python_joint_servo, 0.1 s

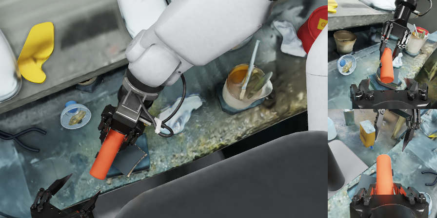R joints -125 -77 63 115 51 8 -17, 251 70 115, -26 48 -84, 70 69 18, 37. L joints 149 -33 -62 -135 -44 -1 27, 190 151 137, 44 -73 -52, -72 -63 28, 78. Camera 118 -4 1024, 18 -7 -98, -36 -93 0
right.servo_j([-2.189, -1.343, 1.101, 1.999, 0.893, 0.147, -0.289])
right.gripper.move(0.037)
left.servo_j([2.606, -0.584, -1.079, -2.348, -0.770, -0.015, 0.472])
left.gripper.move(0.078)

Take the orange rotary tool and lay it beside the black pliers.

right.gripper.move(0.023)
left.servo_j([2.523, -0.511, -0.966, -2.338, -0.768, -0.023, 0.395])
left.gripper.move(0.055)
